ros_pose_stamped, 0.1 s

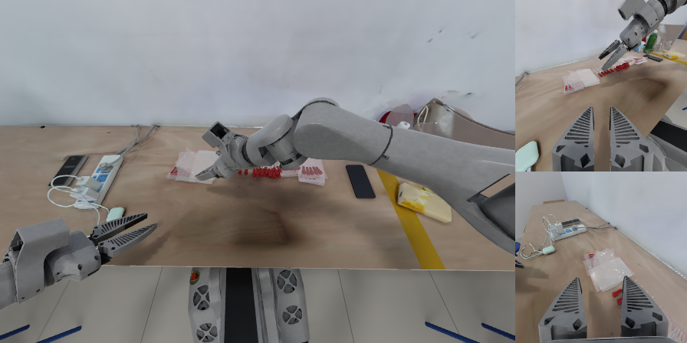R 429 44 116, 44 58 -69, 79 -61 0, 100. L 262 218 110, 55 -55 -62, -71 -71 0, 39. Base. Camera 79 -75 566, 55 -7 -83, -16 -99 -2
right_pose: {position: {x: 0.4288, y: 0.0442, z: 0.1159}, orientation: {x: -0.823, y: -0.406, z: -0.356, w: 0.175}}
right_gripper: {position: 0.1002}
left_pose: {position: {x: 0.2625, y: 0.2178, z: 0.1100}, orientation: {x: 0.832, y: -0.343, z: 0.402, w: 0.167}}
left_gripper: {position: 0.0386}
base: {forward: 0.0000, left: 0.0000, turn_left: 0.000}

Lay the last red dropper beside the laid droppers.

right_pose: {position: {x: 0.3900, y: 0.0140, z: 0.1215}, orientation: {x: -0.825, y: -0.407, z: -0.350, w: 0.176}}
right_gripper: {position: 0.1023}
left_gripper: {position: 0.0396}
base: {forward: -0.0002, left: 0.0000, turn_left: 0.000}
